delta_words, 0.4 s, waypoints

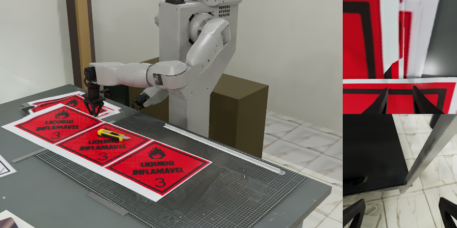R -320 1081 2280, -70 62 -36, -56 -16 82, 89. L -373 822 1881, -7 100 6, 73 10 -68, 29. Base. Head 5 52. Camera 851, 0 40 92, 100 0 0

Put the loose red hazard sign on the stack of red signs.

R close 1 L right 2 up 7 away 5 cw 1 open 2 B500500500
